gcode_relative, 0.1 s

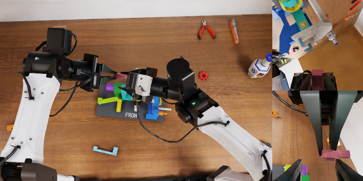R 313 55 274, 34 90 -27, 87 -19 46, 41. L 331 87 277, 14 -79 -60, 86 -20 47, 13. Camera 33 35 906, 36 -2 -93, -4 -100 1

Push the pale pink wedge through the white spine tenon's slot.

T1 G91 G1 X-0.4 Y0.0 Z-0.3 A0.0 B0.0 C0.0 S40.6
T2 G91 G1 X0.0 Y0.0 Z0.0 A0.0 B0.0 C0.0 S0.0
